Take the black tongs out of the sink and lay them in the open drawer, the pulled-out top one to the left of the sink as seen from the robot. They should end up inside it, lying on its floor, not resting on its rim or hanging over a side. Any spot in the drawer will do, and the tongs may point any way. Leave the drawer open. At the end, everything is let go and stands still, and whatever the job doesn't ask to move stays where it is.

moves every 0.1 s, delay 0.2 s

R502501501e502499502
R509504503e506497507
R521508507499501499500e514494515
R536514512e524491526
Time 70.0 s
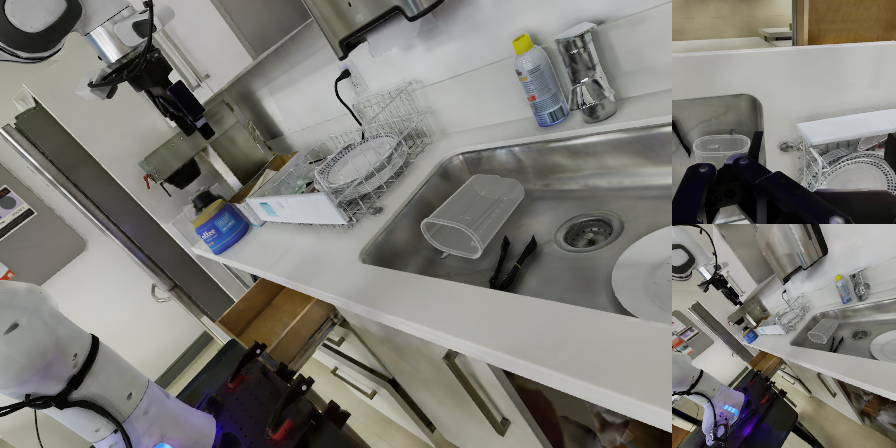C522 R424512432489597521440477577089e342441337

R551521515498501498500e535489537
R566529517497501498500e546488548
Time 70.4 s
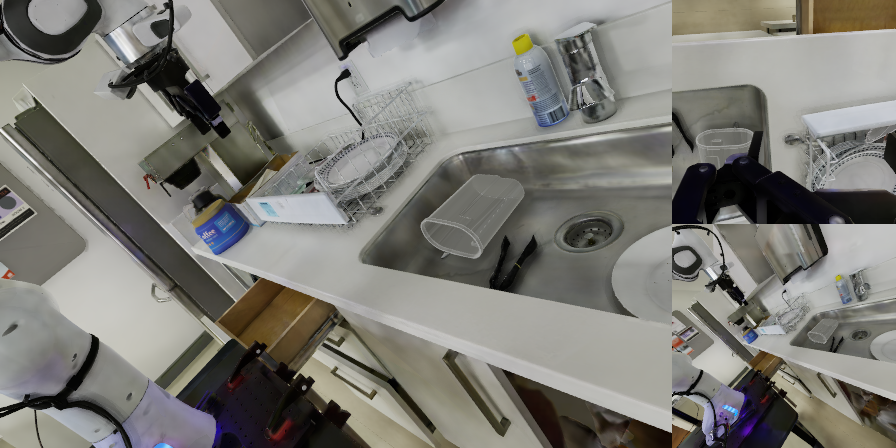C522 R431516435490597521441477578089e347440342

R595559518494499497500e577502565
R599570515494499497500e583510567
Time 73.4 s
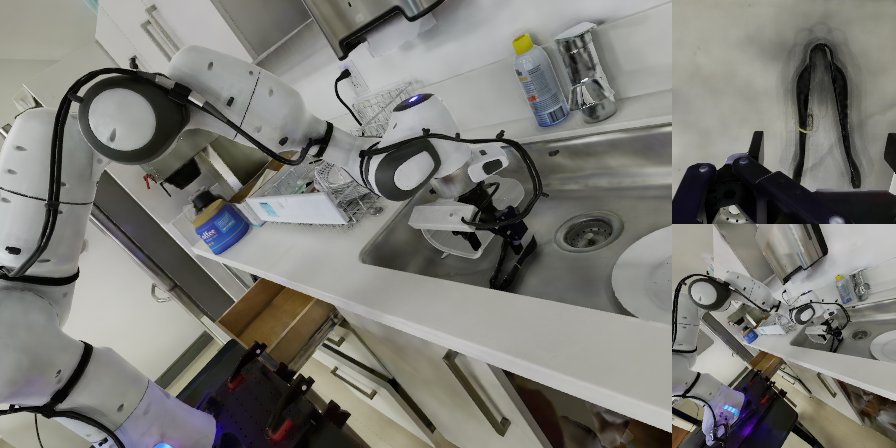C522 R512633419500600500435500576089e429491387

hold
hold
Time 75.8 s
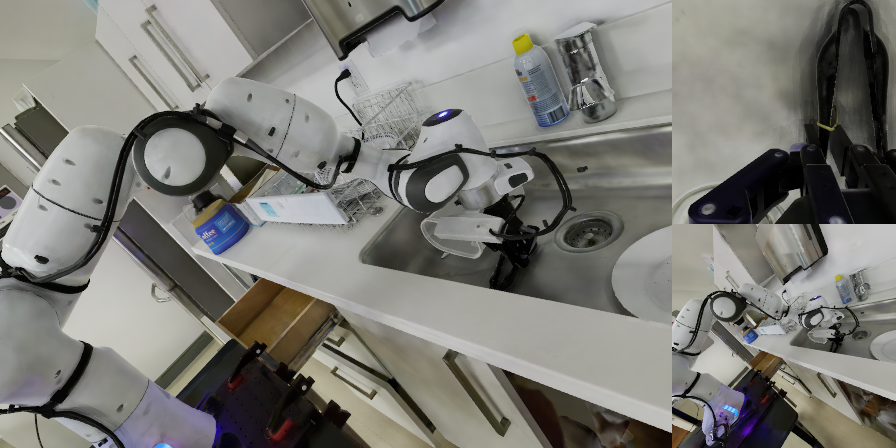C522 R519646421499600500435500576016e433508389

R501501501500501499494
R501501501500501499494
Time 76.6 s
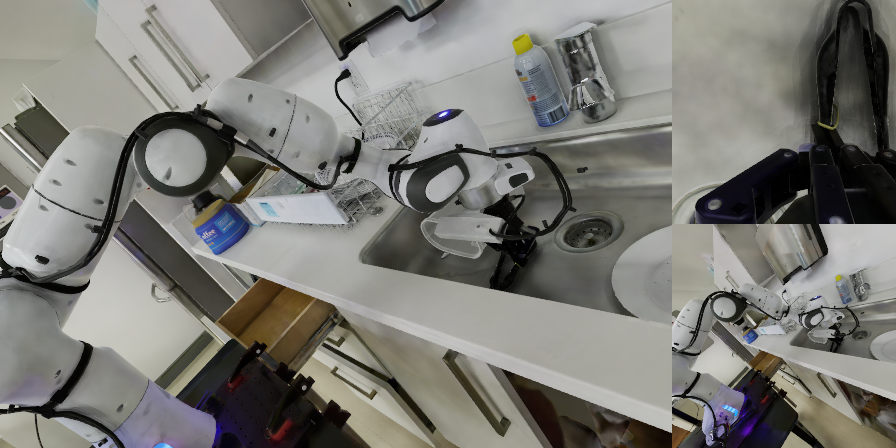C522 R519646422499600500435500576006e433508389

hold
hold
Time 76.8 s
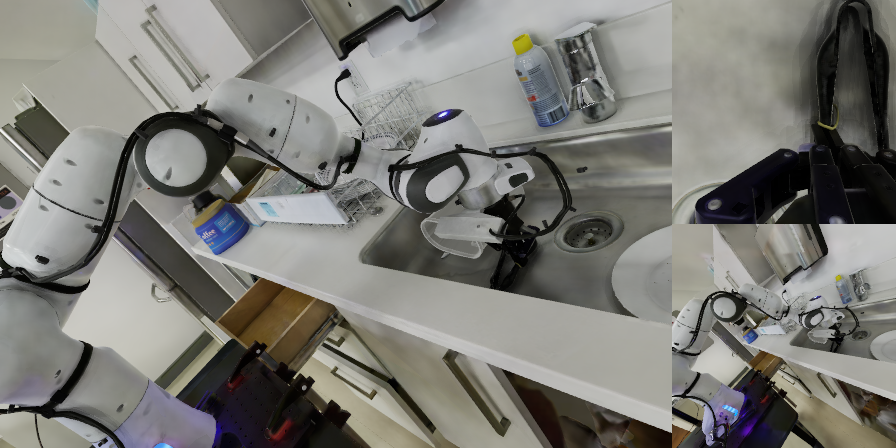C522 R519646422500600500435500576006e433508389

hold
R499501499
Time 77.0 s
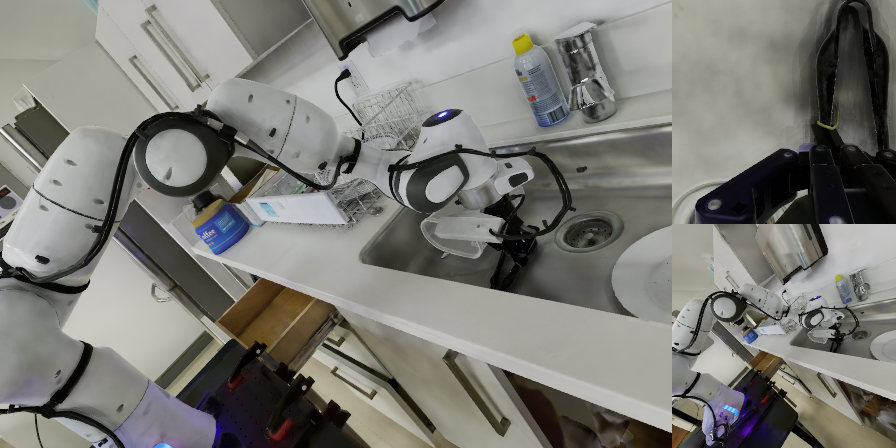C522 R519646422500600500435500576006e433508389

R499501499
R499501499
R499501499
R499501499
R499501499
R499501499
R499488499
R499475499
R497451498500499501494
R496428497
R488410493500491501494
R483424491499491503494
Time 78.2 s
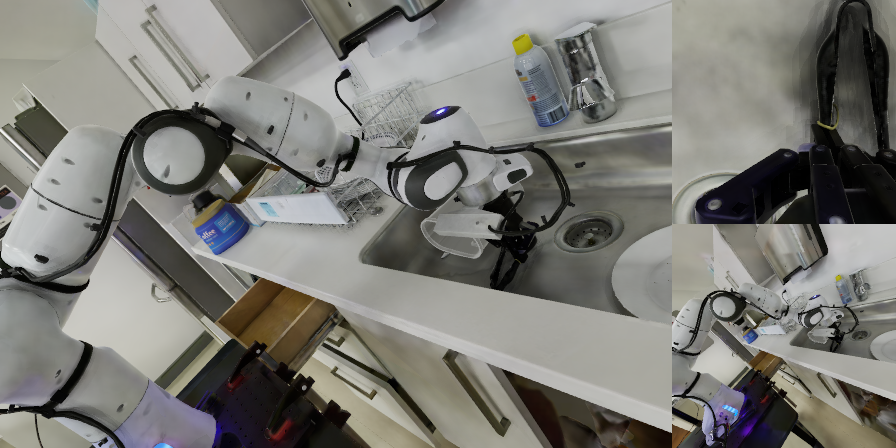C522 R521643423502600501435501576006e432506389

R473423487498484504494
R462425483498479504494
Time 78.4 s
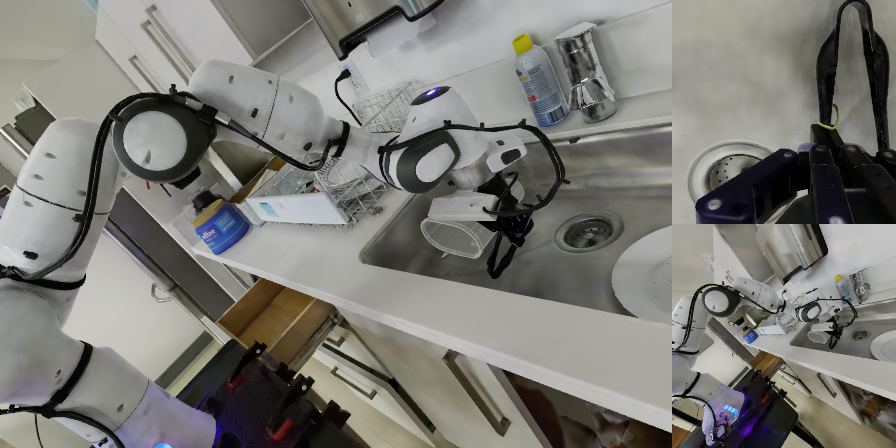C522 R522633423504600501434502575006e431499388

R454422481499474504494
R458437484500480505494
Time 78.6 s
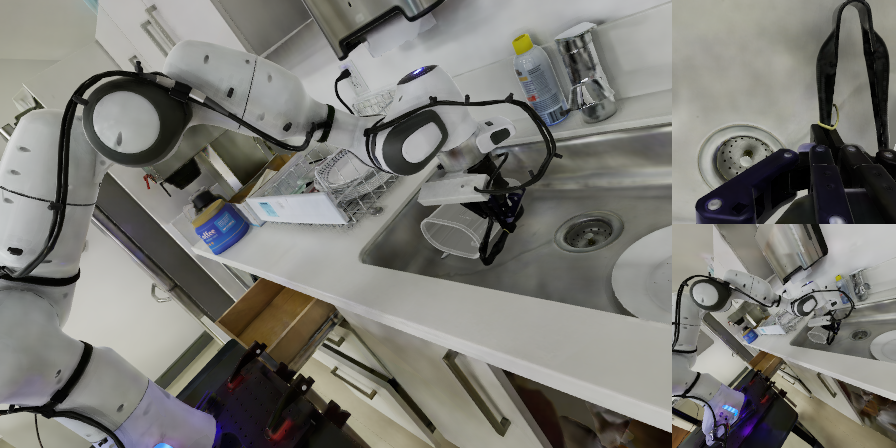C522 R521624422504600500429503570006e428490387

R451436481500479505494
R447434477500476504494
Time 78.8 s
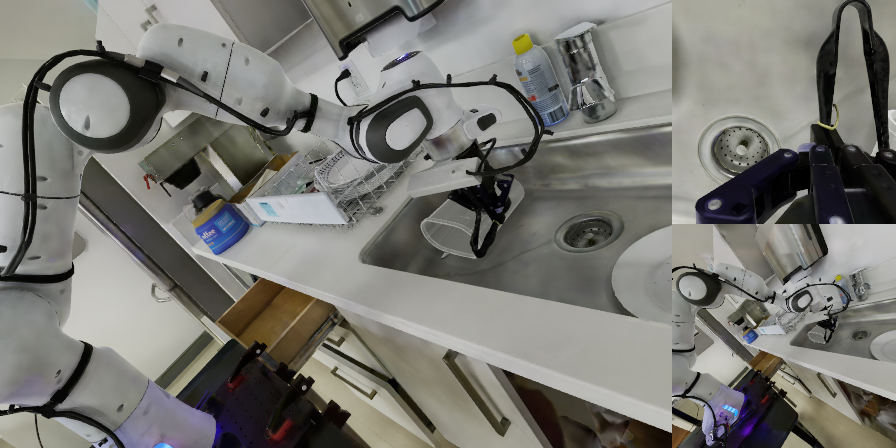C522 R518615421504600499421503562006e425483385

R454448480500480504494
R450442478501479504494
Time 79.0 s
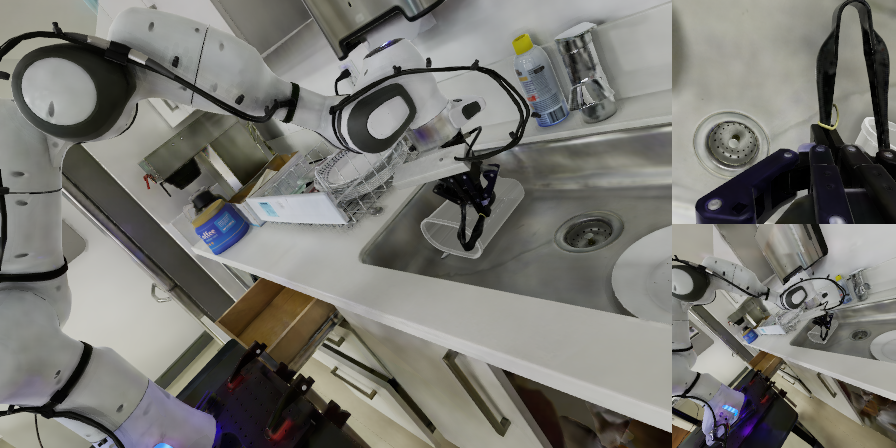C522 R514608420503600499416503554006e422475383

R446437477500476504494
R454448480500481503494
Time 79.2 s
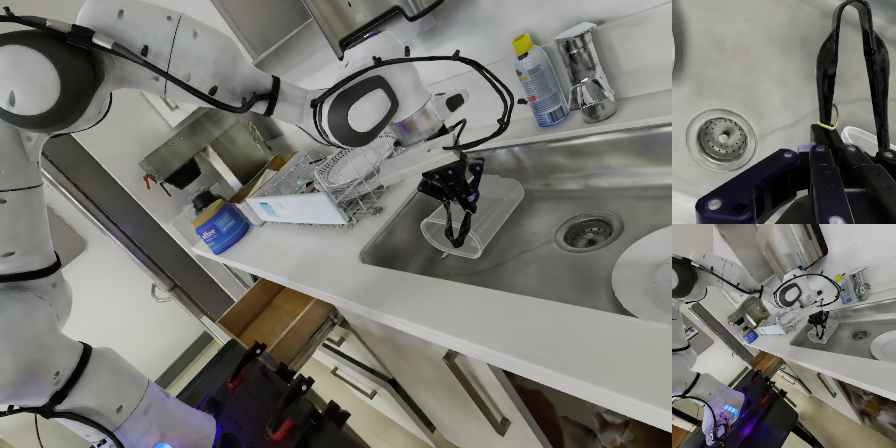C522 R509602418503600499411503546006e418468380

R450442478500479503494
R446437476500476502494
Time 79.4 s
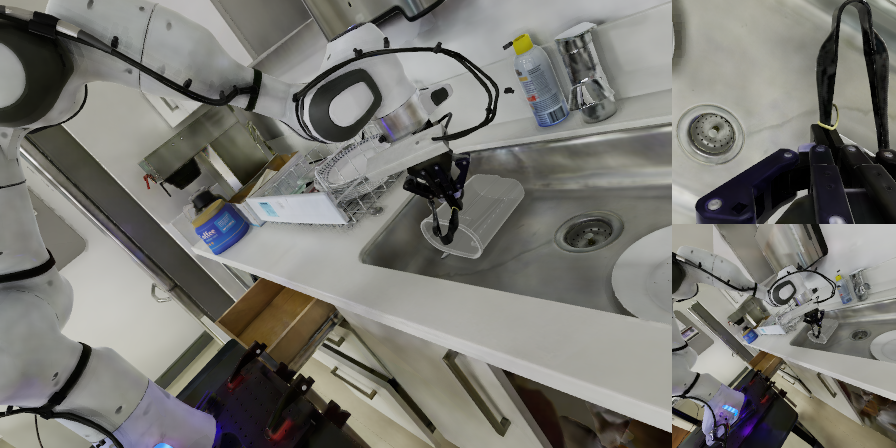C522 R504596416502600500407502537006e413463378

R455449480500481502494
R455448479500481502494
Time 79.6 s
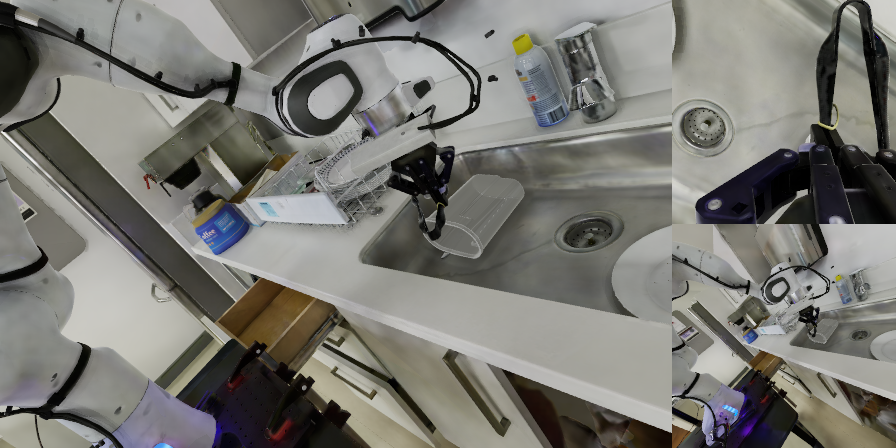C522 R500589414502600500404502529006e408457375

R454448479500479502494
R462460482500483502494
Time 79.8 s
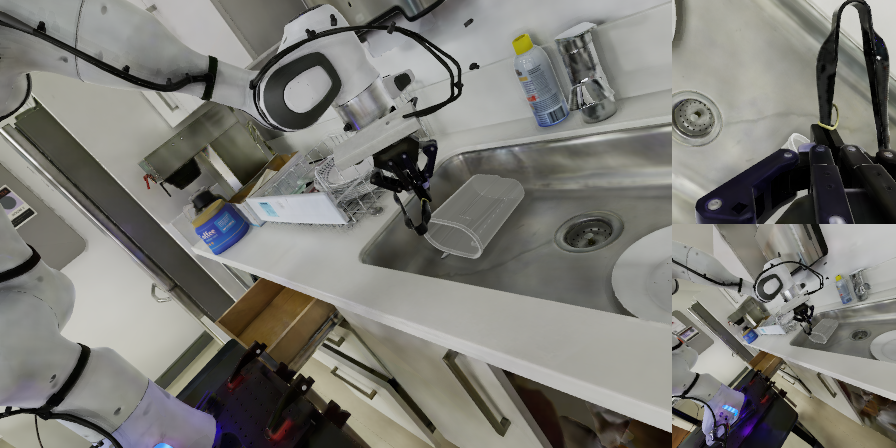C522 R495583412502600500402502520006e402452372

R471470486500489502494
R479480490500494502494
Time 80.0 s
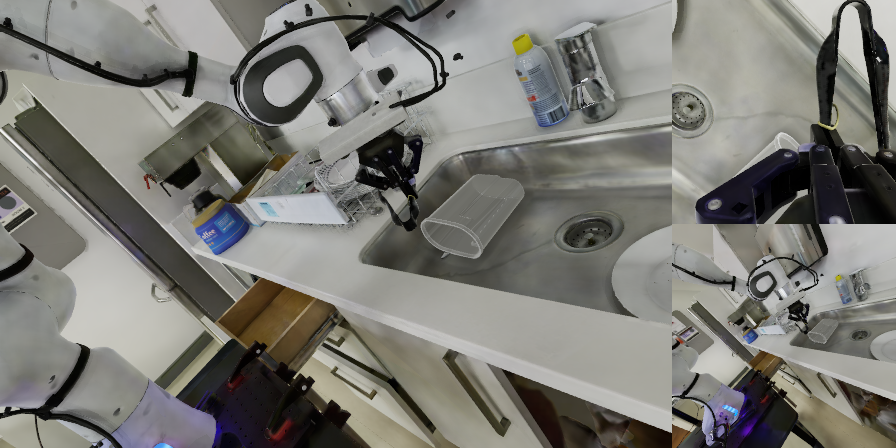C522 R491578410502600500401502511006e397449370

R484487493500496502494
R487490495500496502494
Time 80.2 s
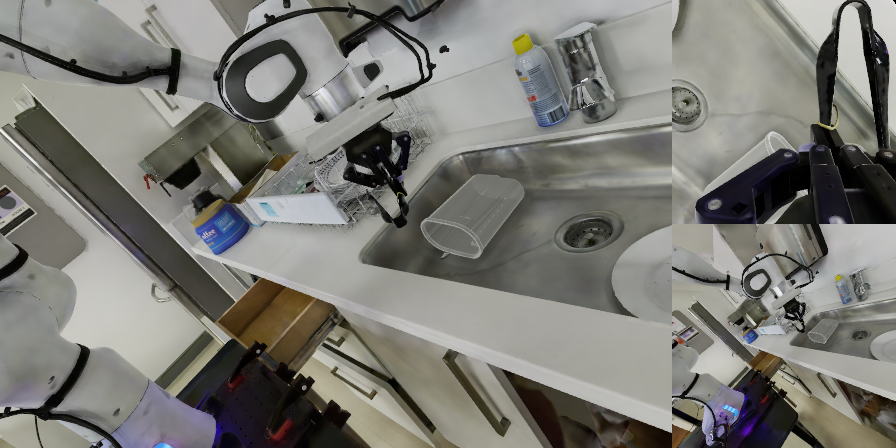C522 R488574409502600500400502507006e394446369

R489490495500497502494
R491489495501498502494
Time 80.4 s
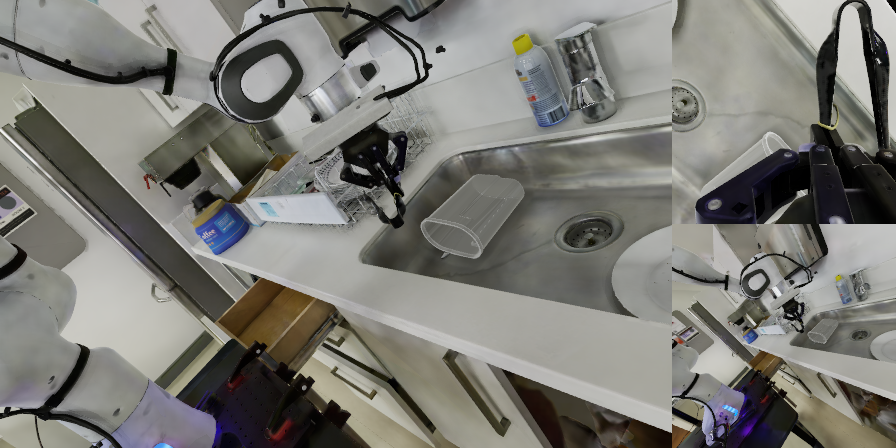C522 R487574409502600499400502506006e393446368

R494490496
R496494499
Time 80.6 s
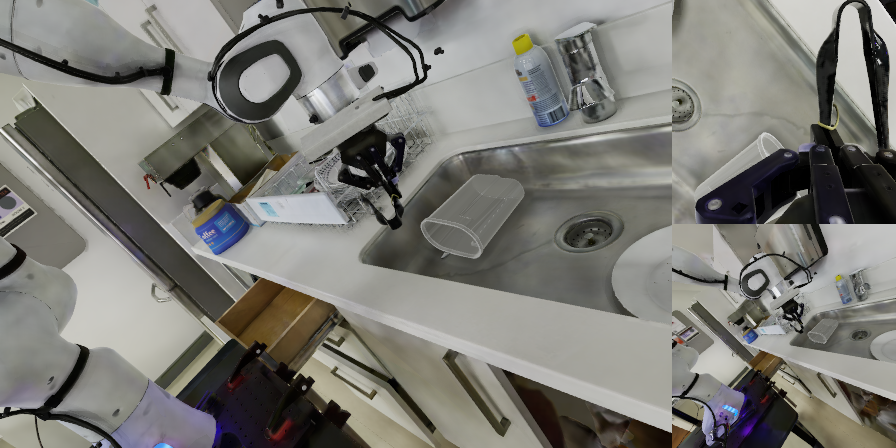C522 R486573408501600499400501505006e392445368

R497498502
R498501503
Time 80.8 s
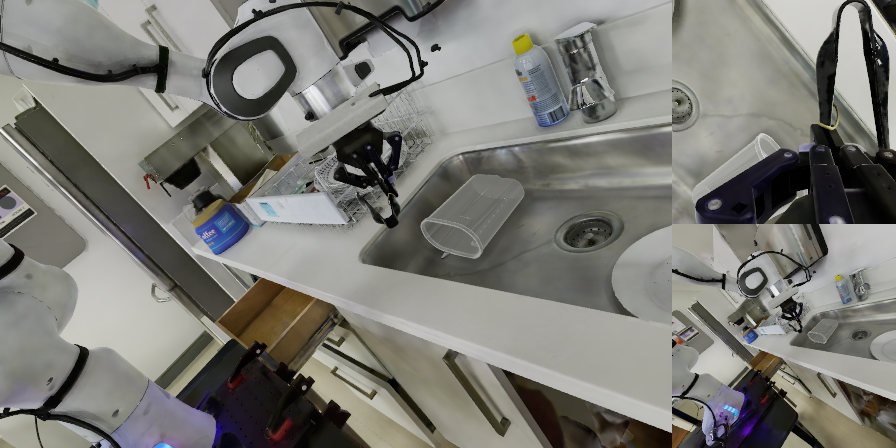C522 R485571407500600499400500504006e390445367

R500503503
R501503502
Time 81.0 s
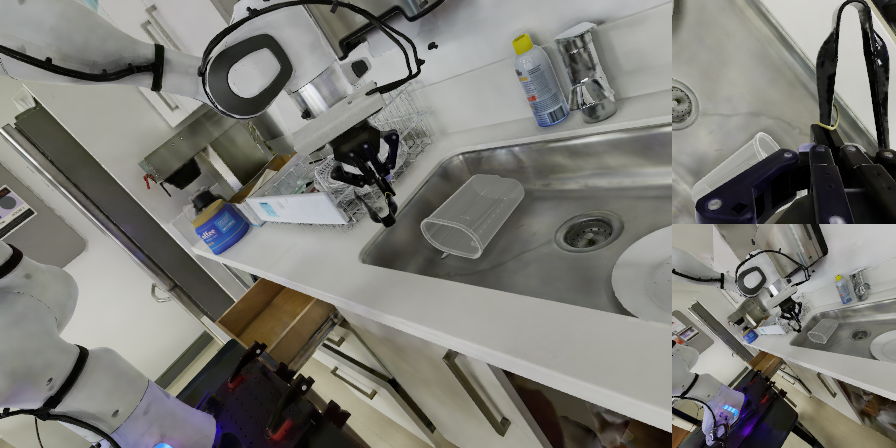C522 R484571407500600500400500504006e389444367

R502502501
R503502501
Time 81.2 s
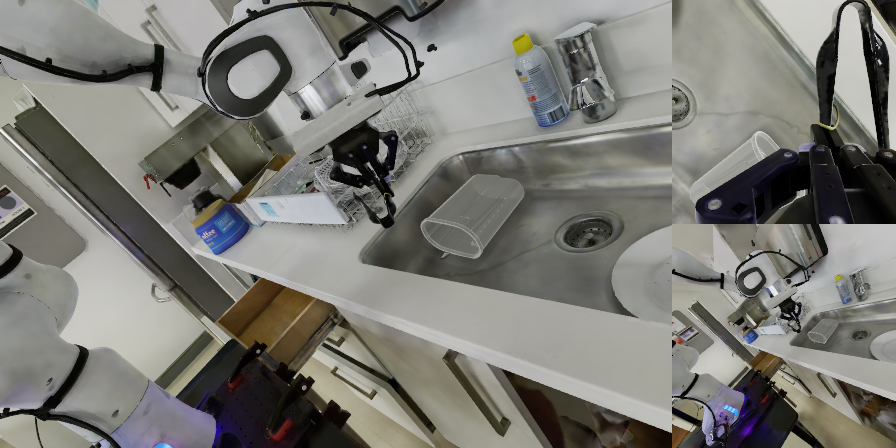C522 R484571407500600500400500504006e389444367

R503502501
R503502501
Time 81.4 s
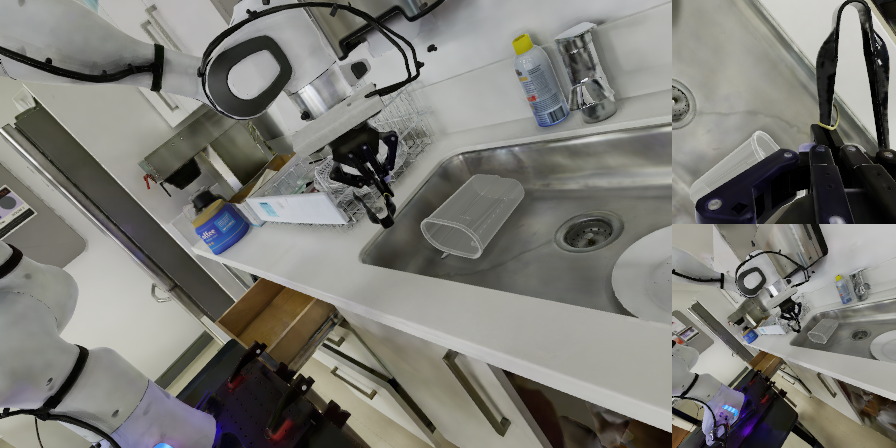C522 R484571407500600500400500504006e389444367

R503502501
R503502501
R503501501
R503500501
R504500501
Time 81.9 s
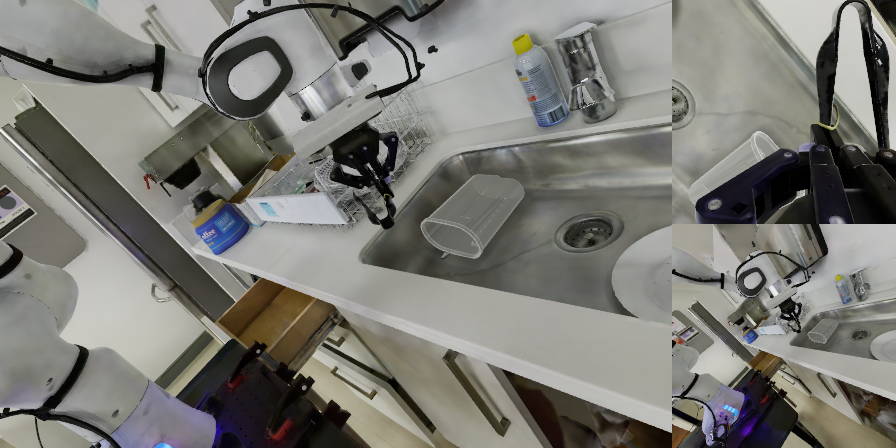C522 R484571407499600500400499504006e390444367

R504499501
R503500501
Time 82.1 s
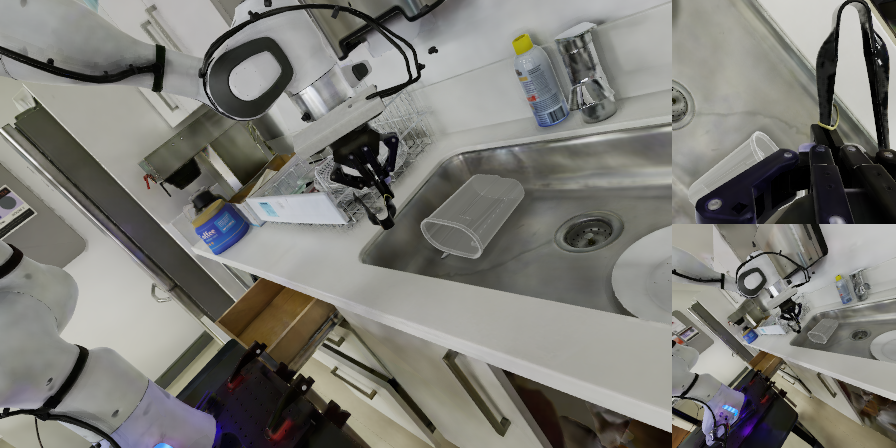C522 R484571407499600500400499504006e390444367

R502500500
hold
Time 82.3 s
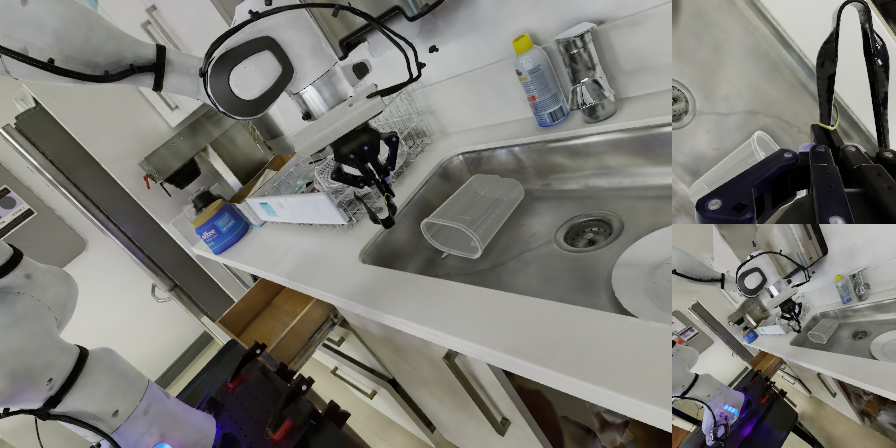C522 R484571407499600500400499504006e390444367

hold
hold
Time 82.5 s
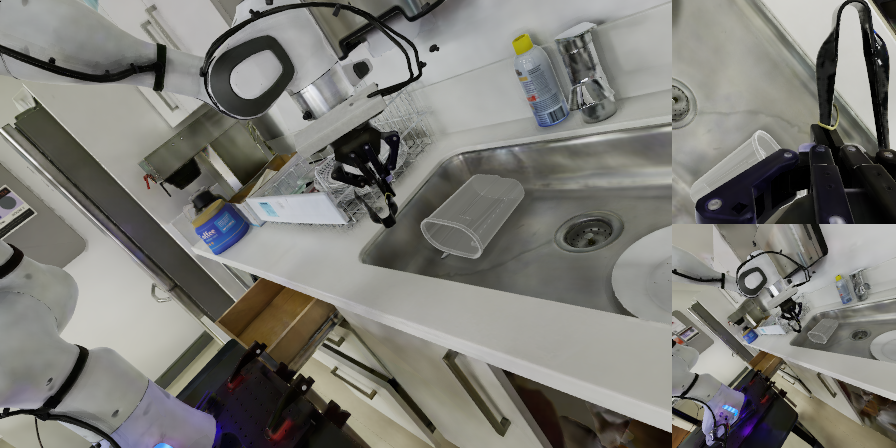C522 R484571407500600500400500504006e390445367

R497501505500499500494e499500501
R489505518500497500494e498500505
R475510538499493500494e496500511
R457517561499490499494e494501518
R436524579499487499494e489501523
